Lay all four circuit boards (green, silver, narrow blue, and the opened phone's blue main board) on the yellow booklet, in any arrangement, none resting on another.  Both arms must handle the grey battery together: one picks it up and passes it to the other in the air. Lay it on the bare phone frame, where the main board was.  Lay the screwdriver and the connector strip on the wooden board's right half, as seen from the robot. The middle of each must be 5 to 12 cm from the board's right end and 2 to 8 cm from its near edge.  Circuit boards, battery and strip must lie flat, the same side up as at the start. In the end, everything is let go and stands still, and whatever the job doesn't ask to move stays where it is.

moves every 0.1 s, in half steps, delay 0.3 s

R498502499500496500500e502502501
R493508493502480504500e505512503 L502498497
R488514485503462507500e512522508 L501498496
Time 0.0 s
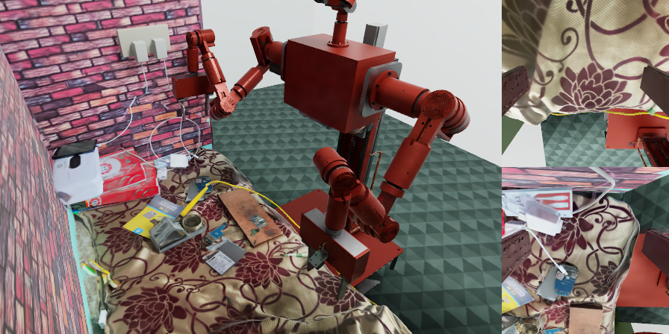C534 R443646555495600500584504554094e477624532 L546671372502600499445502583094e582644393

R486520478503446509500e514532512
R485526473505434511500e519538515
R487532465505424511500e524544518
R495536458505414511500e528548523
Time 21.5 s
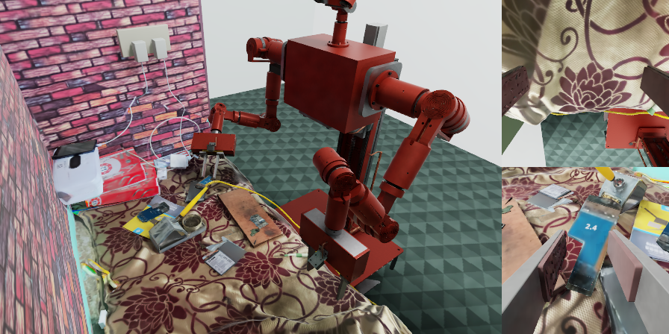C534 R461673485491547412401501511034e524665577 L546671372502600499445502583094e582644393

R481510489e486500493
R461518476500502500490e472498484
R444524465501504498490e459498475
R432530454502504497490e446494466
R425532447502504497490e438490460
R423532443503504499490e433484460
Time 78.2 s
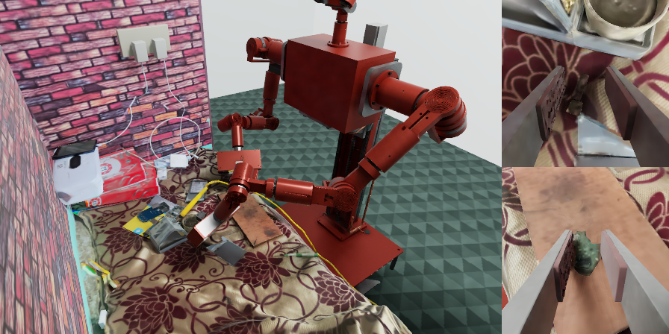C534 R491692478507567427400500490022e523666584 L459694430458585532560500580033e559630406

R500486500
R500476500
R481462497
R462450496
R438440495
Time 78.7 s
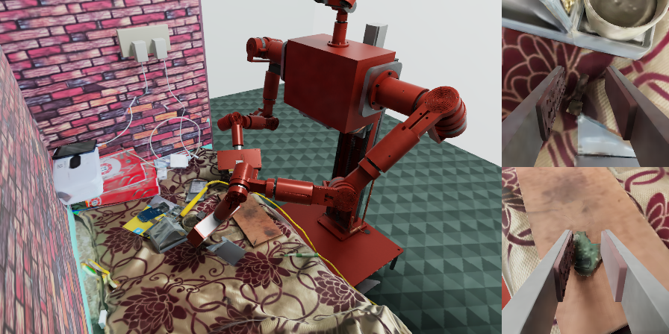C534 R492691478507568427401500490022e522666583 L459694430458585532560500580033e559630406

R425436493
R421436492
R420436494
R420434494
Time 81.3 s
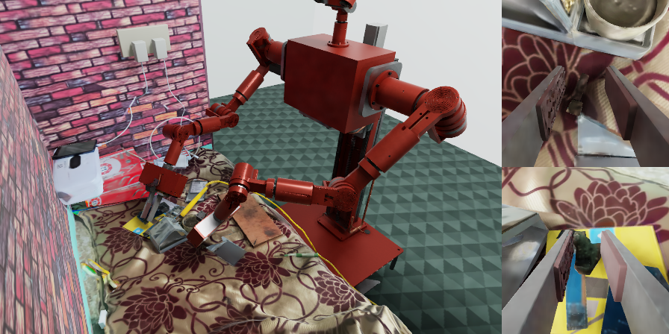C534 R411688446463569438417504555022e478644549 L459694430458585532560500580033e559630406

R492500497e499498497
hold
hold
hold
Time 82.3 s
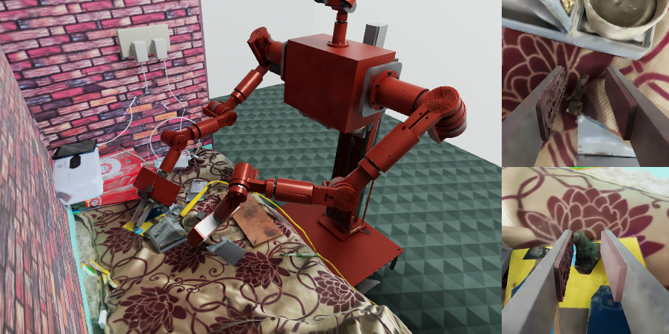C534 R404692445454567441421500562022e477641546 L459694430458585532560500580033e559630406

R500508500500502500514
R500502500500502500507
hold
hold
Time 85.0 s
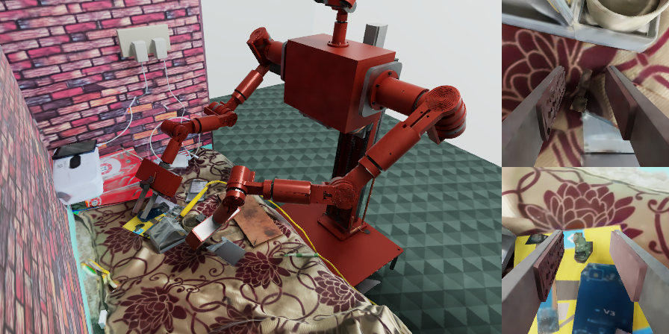C534 R405686450456571445422500563038e477643548 L459696429460585533563499578033e557627404

L500502500e500490490
L500504500e498488489
L500504500
L500506500
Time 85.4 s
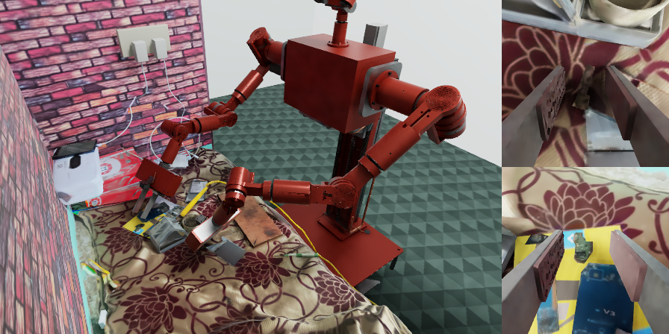C534 R405686450456571445422500563038e477643548 L459696429460585534564500577033e557626403

L500504500
hold
hold
hold
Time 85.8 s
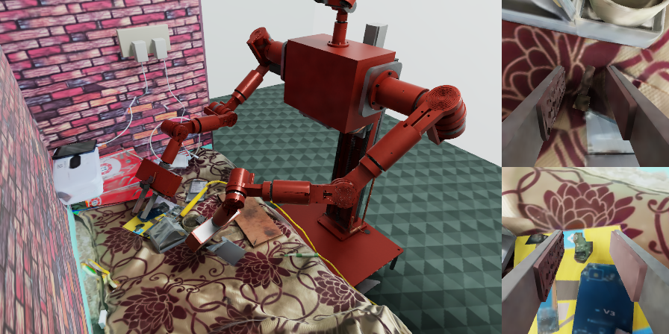C534 R405686450456571445422500563038e477643548 L459697428460585534564499577033e557625402

hold
L500498500
L500496500
L500498500500500500468
L500500500500500500468
L500500500500500500485
L502498501500500500491
L500498500500500500491
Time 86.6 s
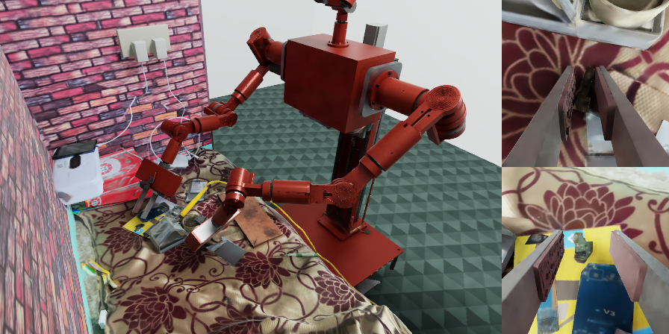C534 R405686450456571445422500563038e477643548 L459696429460585534564500577013e557625402

L500500500500500500491
L500488500
L500476500
L512458501497506501491
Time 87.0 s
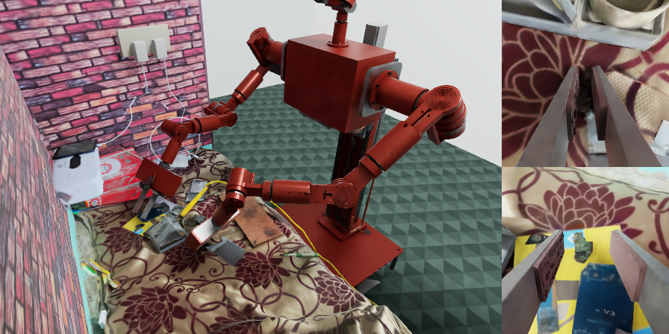C534 R405686450456571445422500563038e477643548 L459696428459585534564500577010e557625402

L523440501497512501491
L539426500494522501491
L548418501489530502491
L550414500489530502491
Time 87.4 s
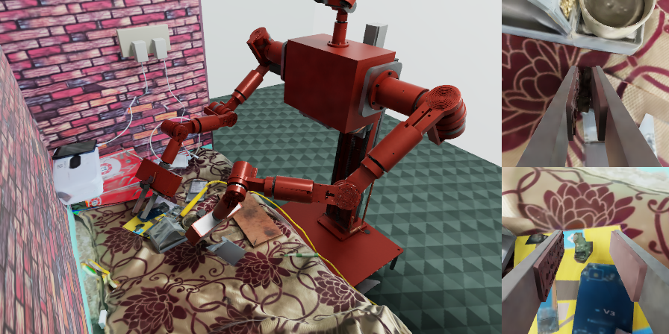C534 R405686450456571445422500563038e477643548 L460689429460585534566501575010e558624399

L550414500491530503491
L550414500489532502491
L549414502489532502491
L529450500494518501491
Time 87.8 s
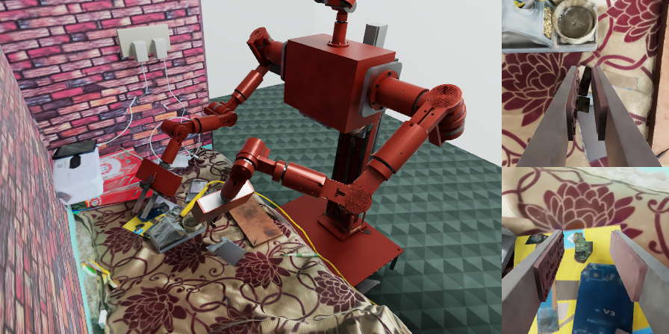C534 R405686450456571445422500563038e477643548 L470671430467587536580506559010e561619390

L507488497e498504503
Le499510509
hold
hold
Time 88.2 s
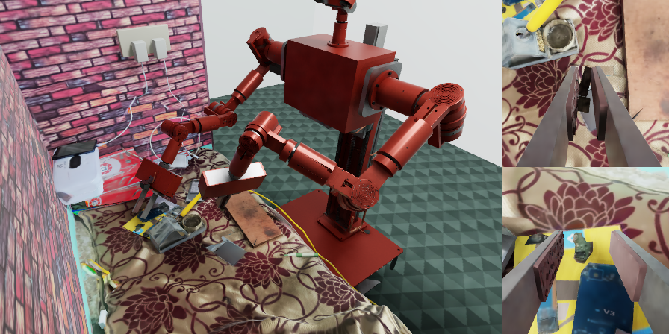C534 R405686450456571445422500563038e477643548 L478657429472589536589511544010e561612385

hold
L504496522498504499492e494506513
L516480576496514499492e475512544
L529458626492524502492e459518579
L538440647489528505492e451518605
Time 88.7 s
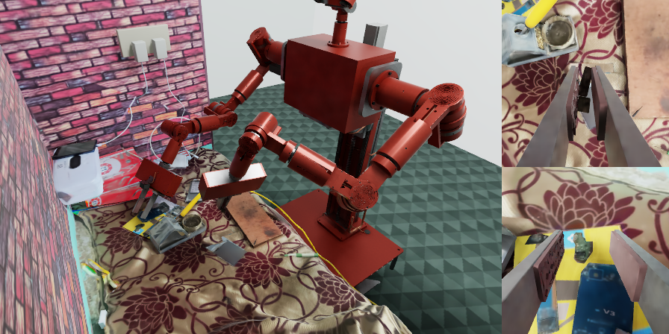C534 R405686450456571445422500563038e477643548 L478657430472589536590511543010e560613388

L541428639490524508492e455512612
L538432608494518508492e467506599
L526456561497510505492e482502563
L509482523e493500524
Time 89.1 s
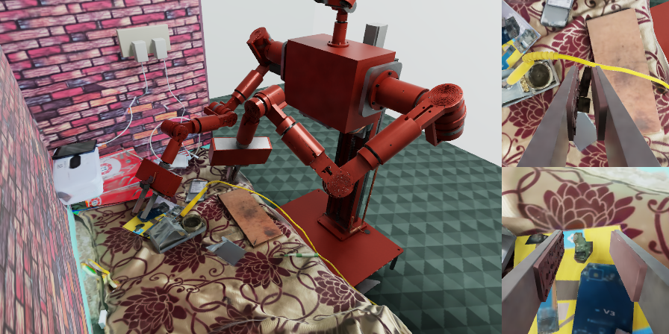C534 R405686450456571445422500563038e477643548 L485647456476591534595515526010e552616403

L501496506
hold
hold
hold
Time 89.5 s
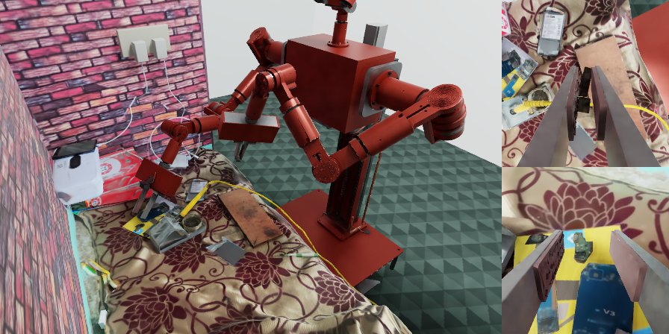C534 R405686450456571445422500563038e477643548 L490639468476591534596519519010e548617416

L499528502500502500492e507518500
L499596512497512498492e524554507
L511670527493522496492e543588515
L531704536493530496492e559602520
L546688539492530497492e561592524
L540626530494520498492e543560519
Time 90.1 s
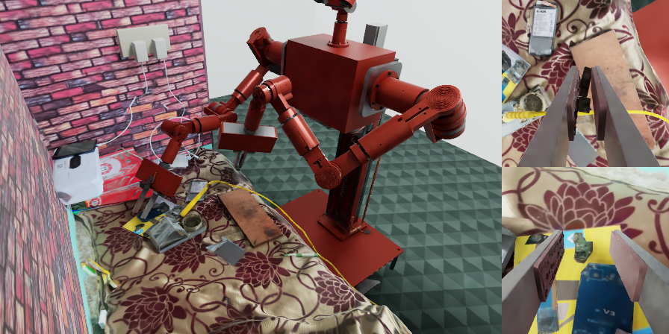C534 R405686450456571445422500563038e477643548 L490654469479592534598518513010e551624417

L520550513498508499492e519524508
L502506501
hold
hold
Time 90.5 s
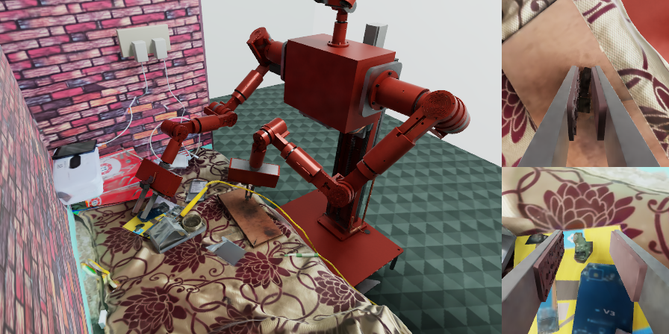C534 R405686450456571445422500563038e477643548 L498687476487594532599516494009e562640421

hold
L498510506
L495522511501500498492
L496520507
L500514500
L500508500500500500514
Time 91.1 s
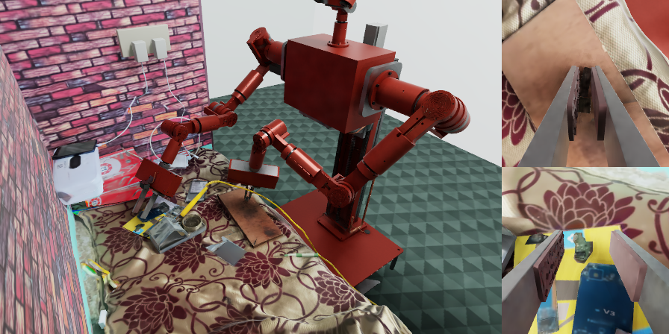C534 R405686450456571445422500563038e477643548 L497688476486594532599516495009e562641421

L500502500500500500507
hold
hold
hold
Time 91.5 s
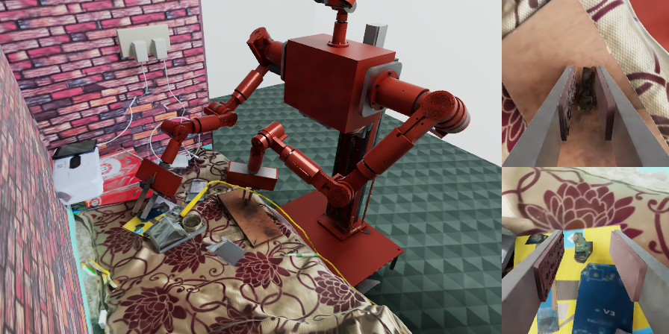C534 R405686450456571445422500563038e477643548 L496690477487593533599516495017e562641422

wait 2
L500488500
L500476500
L507456490500506500519
L512442482500512500519
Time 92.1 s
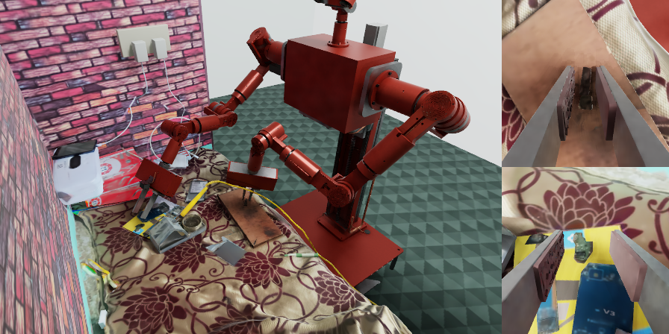C534 R405686450456571445422500563038e477643548 L496690477487594533599516494017e562641422

L521426469499522497506
L525416459499532494500
L526412457499534494500
L526412457498532496500
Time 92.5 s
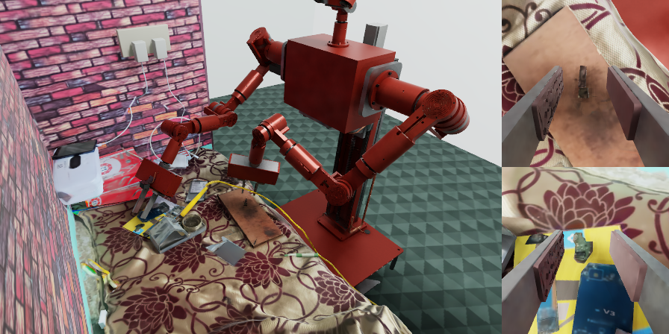C534 R405686450456571445422500563038e477643548 L499680475490593534598515487036e559637419

L527412456498532496500e473424450
L526410457501532496500e475416447
L529410457501532496500
L527412456498532496500
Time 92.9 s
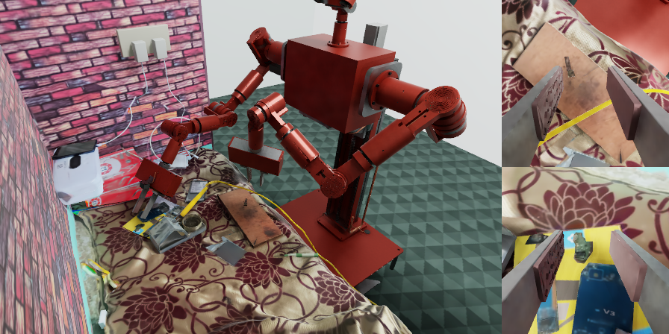C534 R405686450456571445422500563038e477643548 L505662466502594534592511462036e553625413

L514450476499518497500
L503488495e498482489
Le501492491
hold
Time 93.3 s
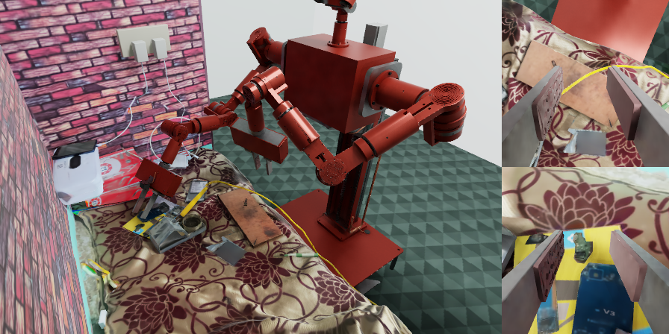C534 R405686450456571445422500563038e477643548 L511644456513594532581509442036e549610406

hold
hold
L499502497499502502500e500500500
L502512487497508501500e503506499
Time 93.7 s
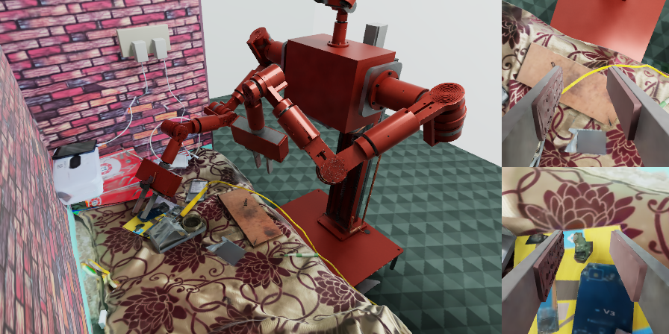C534 R405686450456571445422500563038e477643548 L511643456514594532580509441036e549608404

L507526476496514499500e506514499
L511536466494520501500e508524498
L515542457494526501500e511530498
L520550449493530500500e514536497
L526552447494532498500e517538497
L531554446493534496500e518540498
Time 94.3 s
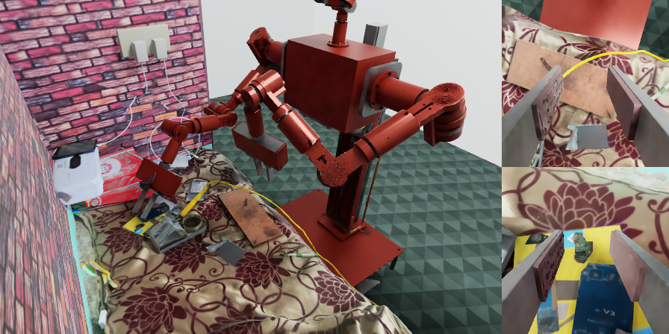C534 R405686450456571445422500563038e477643548 L512649450516595527572507431036e550611404

L534552446494534494500e520538499
L536548450496532492500e520538499
L537544453498530492500e520534499
L535538459498528492500e519530501
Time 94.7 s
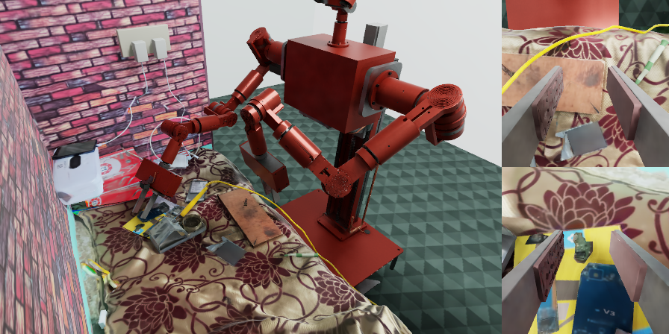C534 R405686450456571445422500563038e477643548 L518660439523596517552503414036e553619404

L531530468498522492500e514524500
L523522477499516494500e512518501
L512512486499510497500e507510500
L505504496e503504499
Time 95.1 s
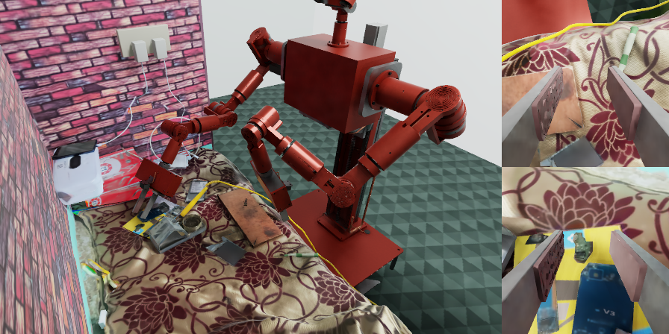C534 R405686450456571445422500563038e477643548 L526669429532594509531499405036e557626404

hold
hold
hold
hold
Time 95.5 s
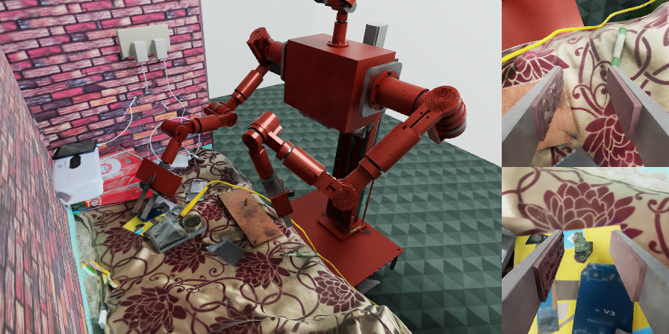C534 R405686450456571445422500563038e477643548 L528671426534594507525498403036e559629404

L507512493501504498500e507508497
L523544477502512497500e523528494
L542574463504520493500e543548490
L555586458504524491500e553556490
L558580460504522491500e553552493
L541550475502514494500e537534496
L517520490e516512498
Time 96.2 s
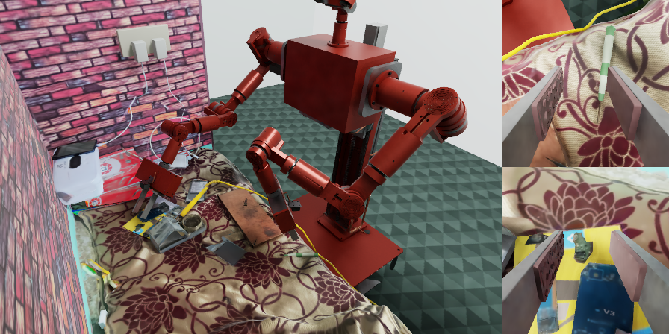C534 R405686450456571445422500563038e477643548 L534682420538592504513499401036e564635402

L504504498
hold
hold
hold
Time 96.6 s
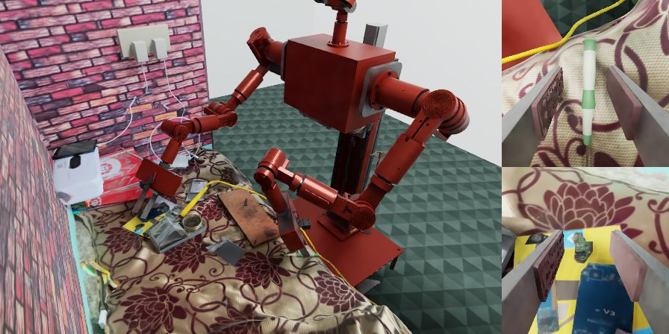C534 R405686450456571445422500563038e477643548 L542692416543590502505500400036e571642402

L501508498e503504502
L504526493500504500500e508510506
L504528493500506500500e509510504
L504514498e503504502
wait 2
